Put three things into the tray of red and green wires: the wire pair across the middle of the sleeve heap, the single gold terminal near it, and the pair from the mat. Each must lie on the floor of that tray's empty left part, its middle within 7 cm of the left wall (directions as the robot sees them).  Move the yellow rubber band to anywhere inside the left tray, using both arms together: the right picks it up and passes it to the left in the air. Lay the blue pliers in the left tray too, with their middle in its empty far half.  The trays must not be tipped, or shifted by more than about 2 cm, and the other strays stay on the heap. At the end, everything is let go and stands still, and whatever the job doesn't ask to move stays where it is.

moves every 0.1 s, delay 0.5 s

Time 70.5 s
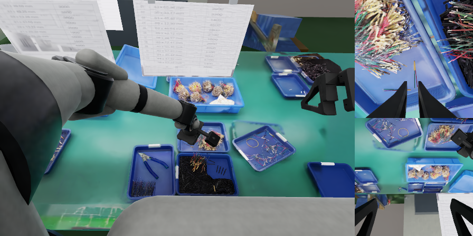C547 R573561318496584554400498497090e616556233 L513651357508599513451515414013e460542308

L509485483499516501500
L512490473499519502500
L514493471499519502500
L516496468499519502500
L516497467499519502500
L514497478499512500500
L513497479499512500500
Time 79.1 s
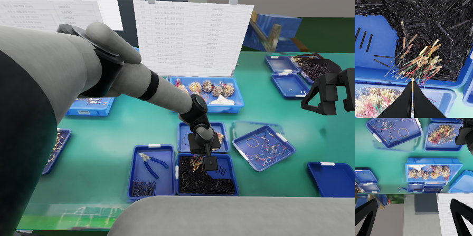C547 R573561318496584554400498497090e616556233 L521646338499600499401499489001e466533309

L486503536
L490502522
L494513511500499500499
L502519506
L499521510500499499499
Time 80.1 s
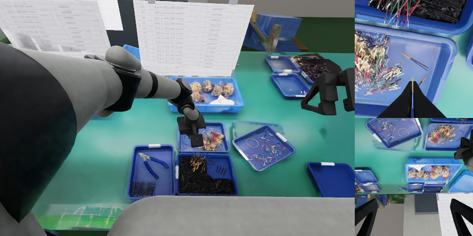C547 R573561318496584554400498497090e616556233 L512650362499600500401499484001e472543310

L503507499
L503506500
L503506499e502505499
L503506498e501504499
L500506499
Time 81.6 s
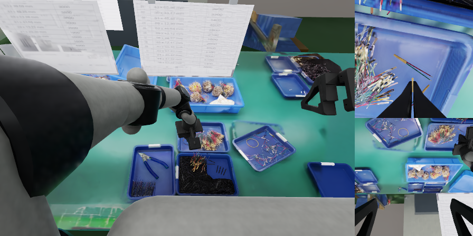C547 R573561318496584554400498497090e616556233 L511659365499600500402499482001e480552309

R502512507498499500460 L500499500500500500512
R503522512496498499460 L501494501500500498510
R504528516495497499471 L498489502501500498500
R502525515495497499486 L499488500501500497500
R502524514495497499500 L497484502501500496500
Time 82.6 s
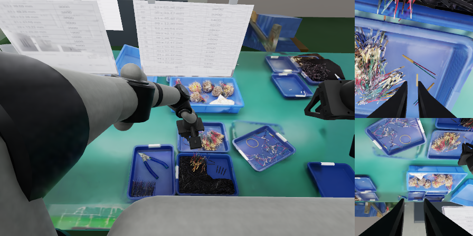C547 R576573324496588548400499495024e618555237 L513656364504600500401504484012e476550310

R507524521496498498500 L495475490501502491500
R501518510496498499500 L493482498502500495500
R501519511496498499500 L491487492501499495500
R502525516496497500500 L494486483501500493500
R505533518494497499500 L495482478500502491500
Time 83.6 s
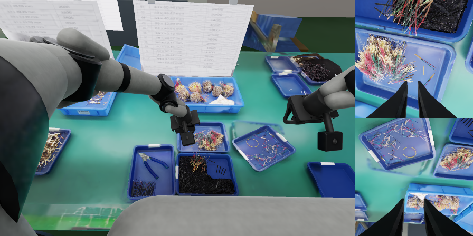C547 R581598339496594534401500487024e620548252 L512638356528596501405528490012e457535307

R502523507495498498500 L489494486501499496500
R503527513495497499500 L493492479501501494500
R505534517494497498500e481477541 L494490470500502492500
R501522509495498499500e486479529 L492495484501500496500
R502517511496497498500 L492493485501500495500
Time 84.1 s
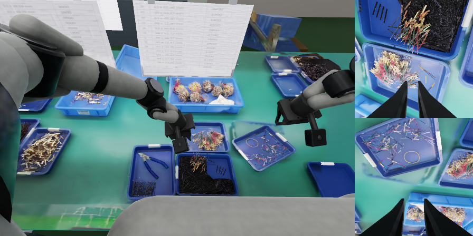C547 R583609347496596527401501484024e619539264 L509634347539592500408539492012e447530303

R502519520497497499500 L493491479501501493500
R505531519495497497500 L491490472500501492500
R500525506495497499500e477492530 L492495484500500496500
R500524506496497499500e474494530 L494493484501500495500
R502524514496496498500 L495491477501501493500
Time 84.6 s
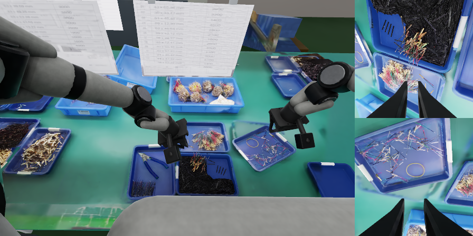C547 R585623351497598518402500482024e613533278 L507630338549587501413549494012e439526298

R501529520495496498500 L492490470500501492500
R500523508495497499500 L493494484501499496500
R498527499495497499500 L495494489501499497500e487500488
R500526500495498499500 L496494487501500496500e486502487
R499523505497498498500 L496496483499500495500
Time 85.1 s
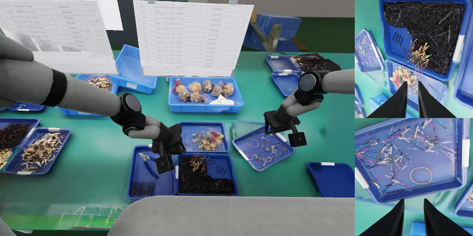C547 R588635358497599511402500480024e602533292 L505626328559581500419559497012e434524293

R494521505497497499500e487519508 L495499486499500497500
R497520504 L496501490500500498500
R499515502 L498503494
R498513502 L498505493499500499500e490516486
R497511501499499500500 L500502492499500498500e489514486
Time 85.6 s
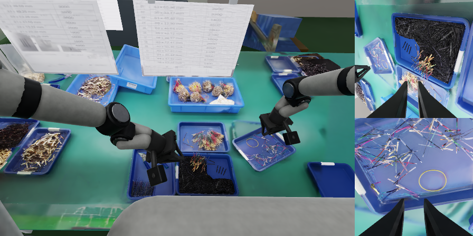C547 R590645363500600504403501476024e590540303 L502622320566575501425566499012e427522286

R497512501 L498504493
R497509501498499500500 L497505491
R498508501 L499502493499500500500
R498509501 L499503495
R498508501 L499502494499500499500
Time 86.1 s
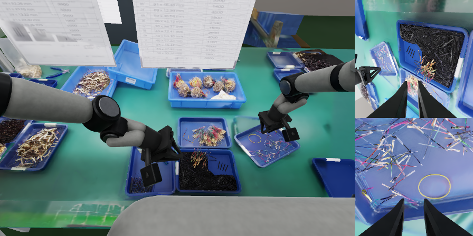C547 R592643363500600502403501476024e590539303 L504612316569572500428569501012e426516279

R498508501 L499502494e494508491
R497505501 L500503495e495507494
R497503501 L500503496
R498502501 L500502496
R497501501 L500502496
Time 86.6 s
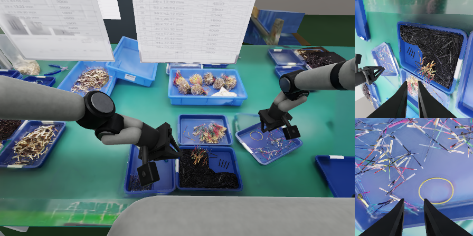C548 R592645361500600501403500474024e590542301 L503611312570572501428570501012e425519272

R498501501 L500501496
R498501500 L500501498
R498501500
hold
hold
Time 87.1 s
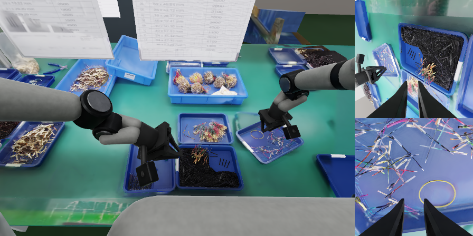C548 R591642362500600501403500476024e588540302 L502607313571571500429571501012e421516273

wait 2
R498504499499499500490
R496507499499499500490
R496509499500500500495
R498509499
R499506499
R500506500
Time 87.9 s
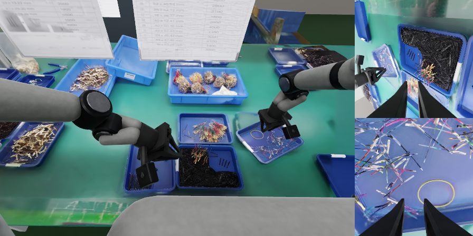C548 R590642362500600500403500475021e588540302 L502607313570571499429570501012e421516273

R501507501
R501508500
R500507500
R501504501
R501503500
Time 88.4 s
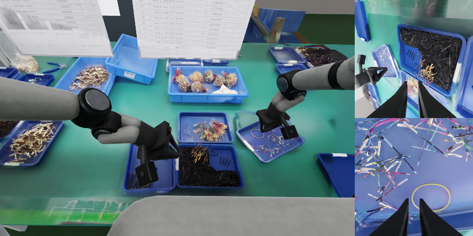C548 R589643362500600500403500474013e588540302 L502606312570571499429570501012e421515272

R501503500
R501502500
hold
hold
R501502501
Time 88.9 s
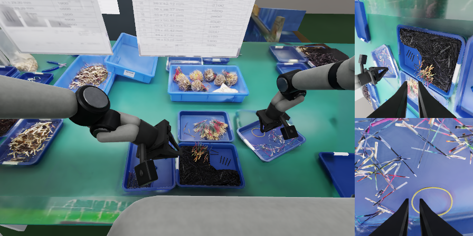C548 R589644365500600500404500472013e589541305 L503605313570571501429570499012e423515271

R500503500
R501502500
hold
R500502500
R500502500
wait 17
R500501500500500500487
R500501500500500500487
R499501499
hold
R499501499
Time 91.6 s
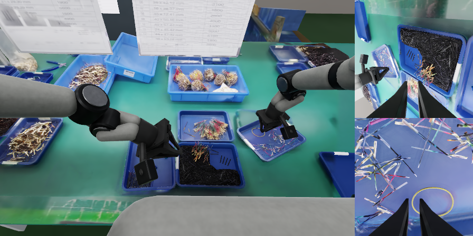C548 R589644365500600500404500472013e589541305 L503605314570571501429570499012e423515271

R499494499
R499486500
R498473500
R497462500e519481486
R494464501e520485484
R495475499
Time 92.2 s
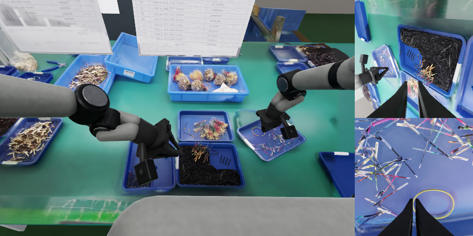C548 R589644365500600500404500472003e590540305 L503605314570571501429570499012e423515271

R500489497
R499496500
R501497503
R501497503
R501497503
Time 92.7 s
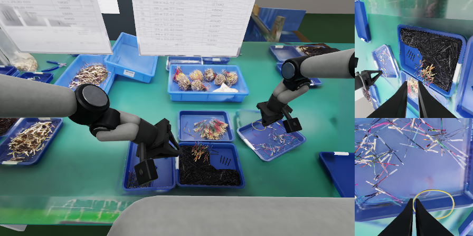C548 R585632363500600500404500471003e594534301 L503605314570571501429570499012e423515271

R501497502
R501499501
hold
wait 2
R493500496500501502498 L500501500500500500516
R486499490499501505498 L500501500500500500516
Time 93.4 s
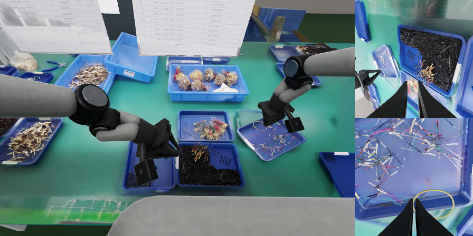C548 R585631361500600500404500472003e596532300 L503605314570571501429570499012e423515271

R477499483498502508498 L500501500500500500509
R473498480498503510498
R471498479498503510498
R472497480499503510498
R471498480499503510498
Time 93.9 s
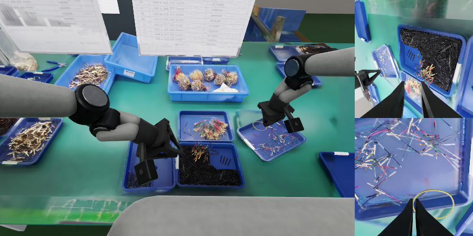C548 R583630360498600499404498473003e597532299 L503605314570571501429570499023e423515271

R471498480499504510498
R480499486499503507498e503492495 Le496505497
R480498486499502508498e502491496 Le496506497
R476497483499503509498 L499503498
R468498477498503511498 L499503498
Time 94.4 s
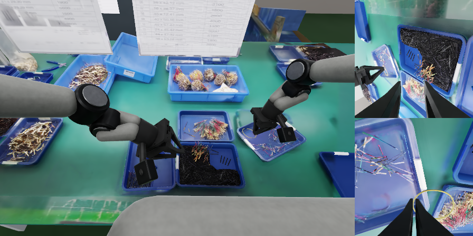C548 R569629349482598495404481477003e602530295 L503605314570571501429570499027e423515270

R479499484499503508498
R480499485499502507498
R475499482499503509498e502498497
R470498478498503510498e502498497
R480499484498502507498
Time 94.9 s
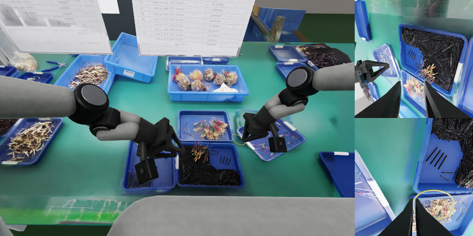C548 R556628340467594494408466483003e605528291 L503604314571571501429571499027e422516270

R479499486499503508498 L503504501
R473498483499504510498 L506507501
R469498476497503511498e505507496 L507509502
R479501482497502508498e501504499 L506507503
R480499485498502507498 L508509503
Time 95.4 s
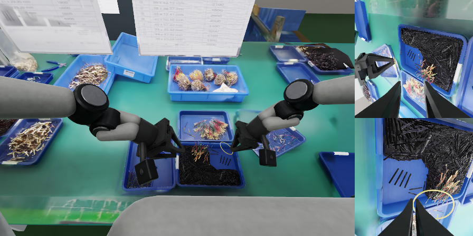C548 R544627330454588492413453487003e608528288 L503604314570571501429570499027e422516270

R478500484498503508498 L510511504
R477500481498503508498 L511512503
R482499486498503507498 L508510504
R485499490499502506498 L506508504
R491500495499501504498e497500504 L503506504
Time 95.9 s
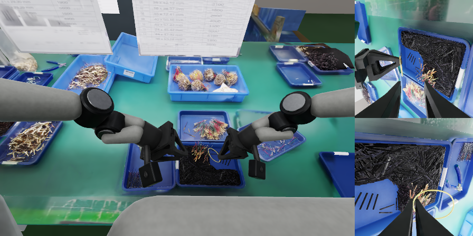C548 R533625322441581493420441492003e610530286 L505607313571571500429571499027e422518272

R493499496e496496505 L504505503e499508503
R493498496 L504505504
R493497497 L503506503
R494498498 L503505502
R495499499 L503504502
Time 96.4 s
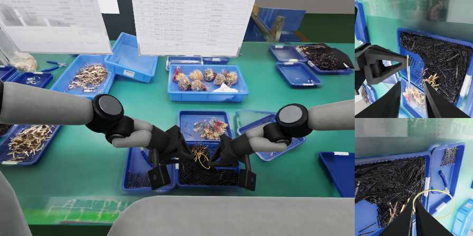C548 R524624316433574493426432496003e612533285 L509610313571571499429571499027e423521276

R495499497500500501498 L503504501
R495499498 L503505502
R495499498e496496504 L503505502
R496500499e496496504 L502504501
R498501498 L501502502
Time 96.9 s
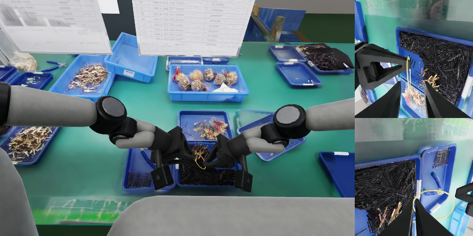C548 R521622314431572493428430498003e611532286 L511612314571571500429571499027e423524277

L500502503
R500502499 L500502503
R500502499 L500502502
hold
hold
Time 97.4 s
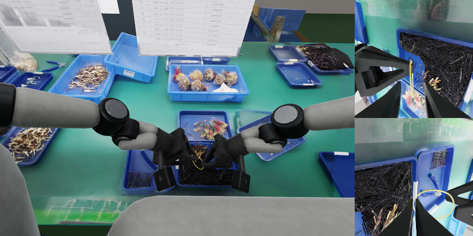C548 R519621314431572493428431497003e610531286 L512613313571571499429571499027e424524278

hold
hold
hold
L500501500500500500473
L500501500500500500473
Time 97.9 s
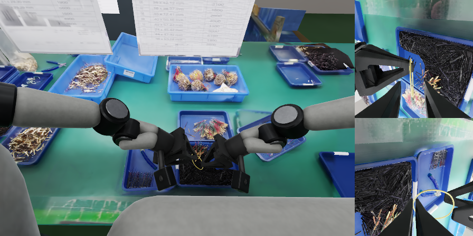C548 R519621314431572493428430497003e610531287 L512613314571571500429571499027e424525278

L500501500500500500486
hold
hold
hold
hold
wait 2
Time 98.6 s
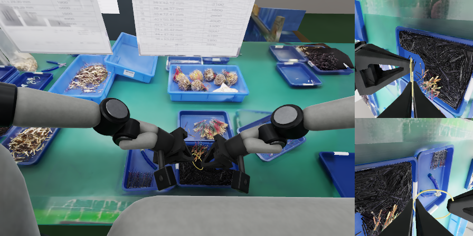C548 R519621314431572493428430498003e610531287 L512613314571571500429571499001e424525279

hold
R500501500500500500514
R500501500500500500514
R500501500500500500511
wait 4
R505496501 L492503499
R510491501 L485505499
R516482503 L474508498
R520477505 L467510496
R516480506e516502476 L472509496
R517479506e518507473 L474513496
